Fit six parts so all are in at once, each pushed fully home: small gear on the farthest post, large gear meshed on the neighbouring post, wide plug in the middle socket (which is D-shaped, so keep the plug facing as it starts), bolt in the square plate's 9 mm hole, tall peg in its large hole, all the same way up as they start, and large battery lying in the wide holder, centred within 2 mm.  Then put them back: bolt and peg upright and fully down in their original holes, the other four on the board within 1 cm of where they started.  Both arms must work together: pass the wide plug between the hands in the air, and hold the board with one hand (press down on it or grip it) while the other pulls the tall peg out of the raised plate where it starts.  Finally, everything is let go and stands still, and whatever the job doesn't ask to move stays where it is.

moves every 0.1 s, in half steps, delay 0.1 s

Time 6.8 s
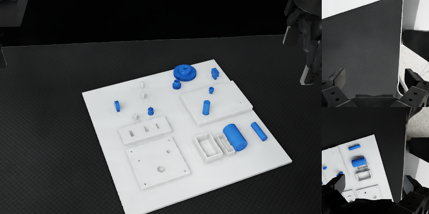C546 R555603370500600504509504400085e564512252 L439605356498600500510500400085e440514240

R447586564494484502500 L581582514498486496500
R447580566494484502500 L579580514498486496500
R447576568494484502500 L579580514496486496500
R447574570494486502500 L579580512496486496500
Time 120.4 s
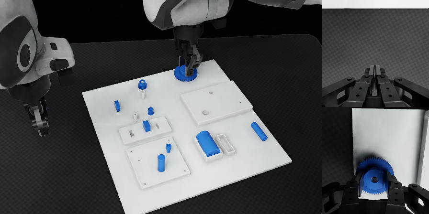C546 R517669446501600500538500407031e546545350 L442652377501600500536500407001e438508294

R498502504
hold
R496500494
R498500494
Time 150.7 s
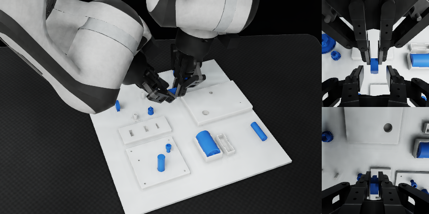C546 R511652407480598491539500408012e553519326 L506651405561576524536500407034e436522323

R513504513500518498490 L441464478
R520508524500532498490 L424464468
R528512532500544500490 L411476461
R529518536500550500490 L405488457
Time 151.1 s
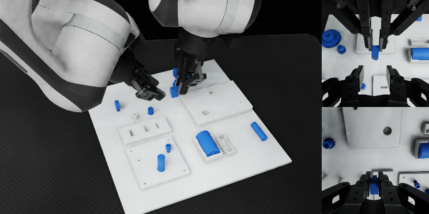C546 R513652409481598494530500405012e554519326 L498648404560576525537501407034e436518318

R529522538498552502490 L405498457
R525524540498554502490 L407502457
R523524542498554502490 L411502459
R521524544500554504490 L413500461
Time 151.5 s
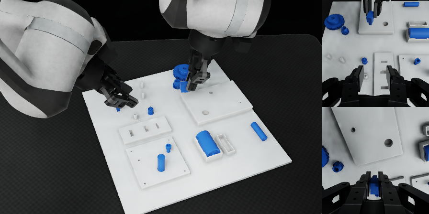C546 R518654414481598499505500400012e554520328 L483649398559577525537501407034e434515312

R521522546500554504490 L414498464
R521522546500554504490 L416498464
R523522546498554502490 L422496466
R521522546498554502490 L430496467
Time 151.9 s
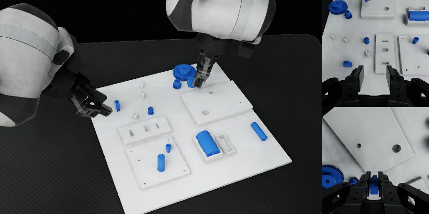C546 R523656420481598505477501403012e554522330 L470651394559577525538501407034e432513308

R521522548500554502490 L440496470
R521522548500554504490 L448496472498506498500
R523524548500554504490 L458496475496506500500
R525524548500554504490 L464494477496506500500
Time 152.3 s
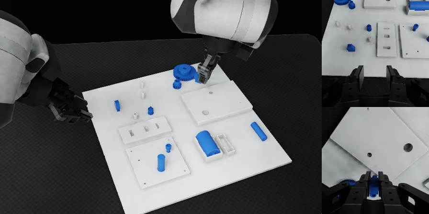C546 R526658426483598510452501413012e552524333 L460652391559576526539502408034e430512306

R527524548500554502490 L469494480498506500500
R525524548500554502490 L473492480498508498500
R523524548500554502490 L475492480498508498500
R522524550500554502490 L477492482498508498500
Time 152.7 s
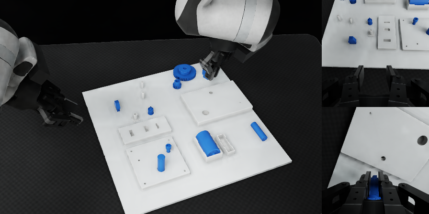C546 R531661432486598514430501429012e551527336 L456652389559576526539501408034e430512305

R523524548500554502490 L485492485498506500500
R523524546500550502490 L491492487496506500500
R515520537500536502490 L497492488496506500500
R510524529502526502490 L499492490496506500500
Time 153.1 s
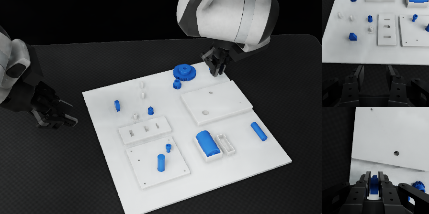C546 R535663438491598517414501449012e548530339 L454652388559576526539502408034e429512305

R506524525502520502490 L499490490496506498500
R505524518500516502490 L499490490496506498500
R501526514500512502490 L499492492
R499526512500508502490 L498494494
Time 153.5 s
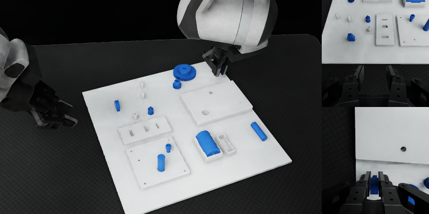C546 R536665440492598518410501457012e547532340 L454652388560576525537501407034e429512305

R497524512 L500496496
R497524510
R495524510
R495520510
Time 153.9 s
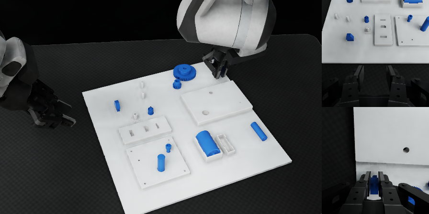C546 R537668441493598518409501459012e546534342 L453651387561576524536500407034e429511303

R495516508
R493510508
R493508508
R493506508
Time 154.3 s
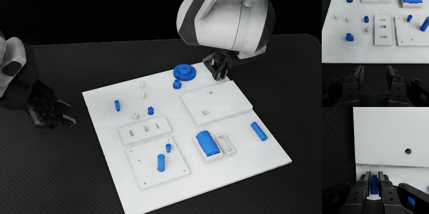C546 R537669441493598518409501460012e546534343 L453651387561576524537500407034e430511303

R493506508
R493508508
R496506506
R498506504
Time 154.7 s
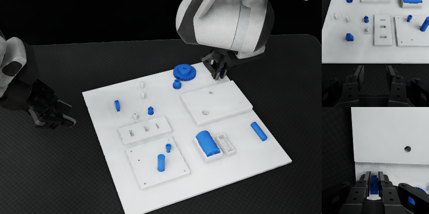C546 R536669442492598519408500461012e546535343 L453651387561576523536500407034e430511303

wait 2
R500504498
R500504498
R500502498
R500502498
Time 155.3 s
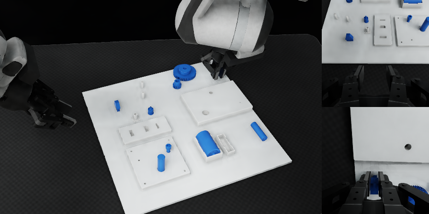C546 R536670442492598519408500461012e545535343 L453651387561576523536500407034e430511303

R500502498
R500502498
R500502498
R500502498
R500504498
R500506498
R500506498
R500506498
R500506498
R500506498
R500506498
R500506498
R500506498500500500514
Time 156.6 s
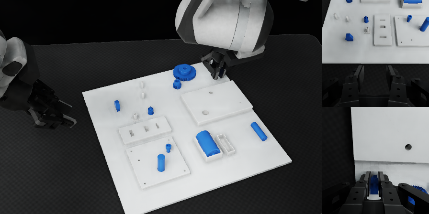C546 R536670442492598519408500460012e546535343 L453651387561576523536500407034e430511303

R500506498500500500514
R500506498500500500514
R500504500500500500506
R504494504
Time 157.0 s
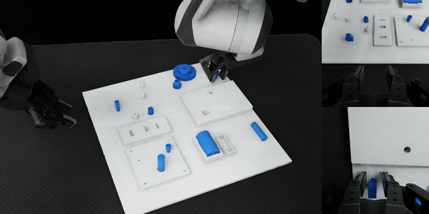C546 R536672441492598518408500460026e545536344 L453651387561576523536500407034e430511303

R504486506
R504486506
R504488504
R502488502
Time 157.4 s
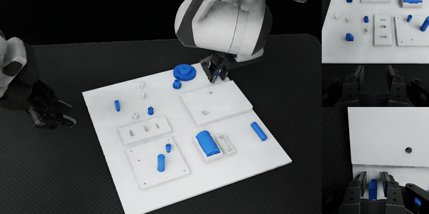C546 R536672442492598518408500460025e545536344 L453651387561576523536500407034e430511303

R502490500
R500492498
R500470496
R500448496
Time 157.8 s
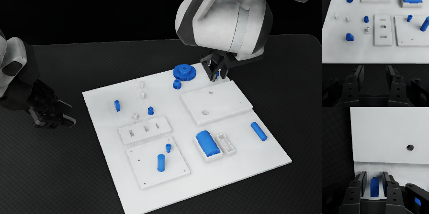C546 R536671443492598519408500460025e546536344 L453651387561576524536500407034e430511303

R500426494
R501414490
R491434461494484496507
R481460434493470491507
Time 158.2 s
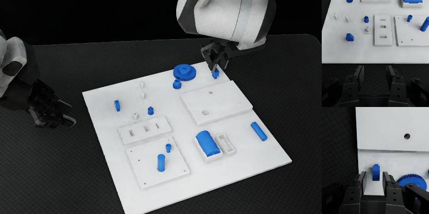C546 R536663445490597521408499460025e546533341 L453651387561576524536500407034e430511303

R472486412493456489506
R467500397491450487500
R466504395493448487500
R467500399493446487500
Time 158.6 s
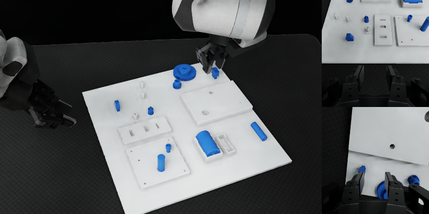C546 R532660438489598518416501446032e547529337 L453651387561576523536500407034e430511304

R469496401495446488500
R471494406497446488500
R471494406497446488500
R471494406499446488500
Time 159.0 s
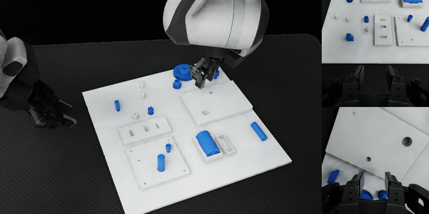C546 R525662425489599511436502423032e547525333 L453651387561576523536500407034e429511304

R471494406499446488500
R471494406499446488500
R473496406499446488500
R473496408499446488500
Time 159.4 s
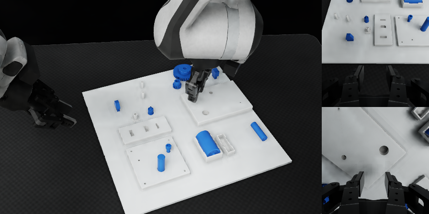C546 R520662414490599508459503409032e547522329 L453651387561576523536500407034e429511304

R473496408499446488500
R473496408499446488500
R473496408499446488500
R475496410499446488500
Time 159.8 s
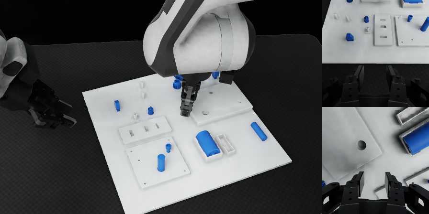C546 R514663403492600504485503401032e546519325 L453651387561576523536500407034e429511304

R475496410499446488500
R476494412499448488500
R478494416499450490500
R482494422499454490500
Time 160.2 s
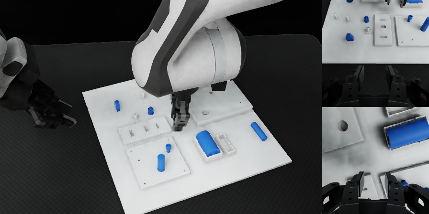C546 R509664392495600501511502401032e545518321 L453651387561576523536500407034e429511304

R494494441501468492500
R500494448501472492500
R501496454501474492500
R503496462501478492500
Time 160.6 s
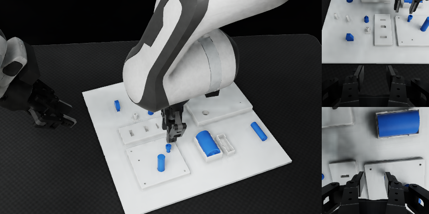C546 R506664385497600500527500404032e544516319 L453651387561576523536500407034e429511304

R503502464501482492500
R504506468500486494500
R508508473502488494500
R510512479502492494500
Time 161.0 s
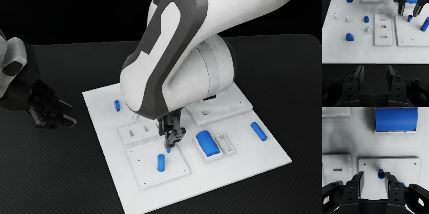C546 R504665382498600499535500406032e544516318 L453651387561576523536500407034e429511304

R509516483502494494500
R509516485502496496500
R509520489
R509524491
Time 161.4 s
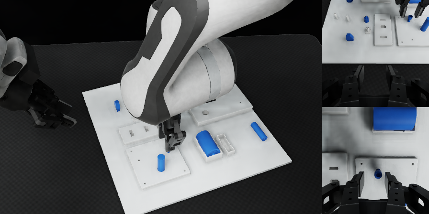C546 R505665380498600500537500407032e544516318 L453651387561576523536500407034e429511304

R509522491
R509520491
R509518493
R509516493
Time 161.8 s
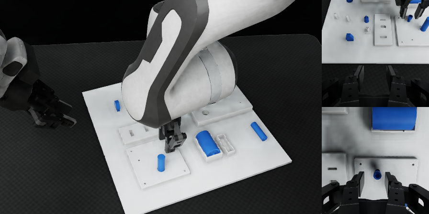C546 R505666380498600500536500407032e544516318 L453651387561576523536500407034e429511304

R509516493
R509516493
R509514493
R504510494
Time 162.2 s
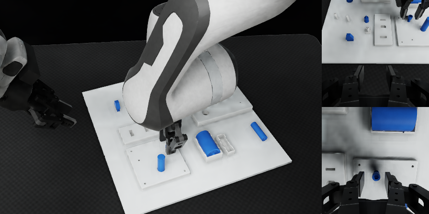C546 R505667380499600500538500408032e543517319 L453651387561576523536500407034e429511304

R502504498
hold
hold
hold
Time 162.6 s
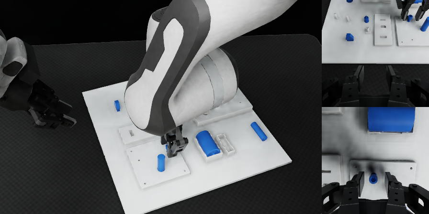C546 R506669379500600500538500407032e543517319 L453651387561576523536500407034e429511304

hold
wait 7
R500498502
R500498500500500500468
R500498500498500500468
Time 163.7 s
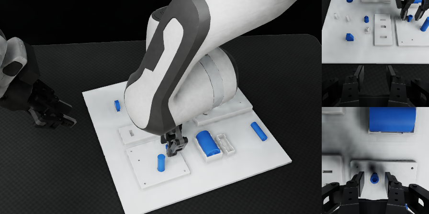C546 R506668379500600500537500407032e543517319 L453651387561576523536500407034e429511304

R500498500498500500469
R500498498498500500484
R500500498498500500488
R500500498498500500488
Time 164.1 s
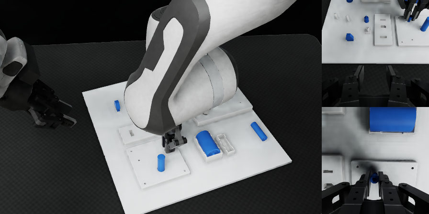C546 R506668380500600500537500407012e543517319 L453651387561576523536500407034e429511304

R500500498498500500488
hold
hold
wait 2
R500490498
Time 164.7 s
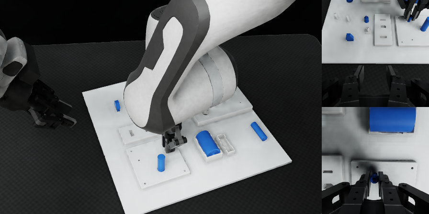C546 R506668379500600500537500407012e543517319 L453651387561576523536500407034e429511304

R500482498
R500472500
R500466498
R500460498
R500458498
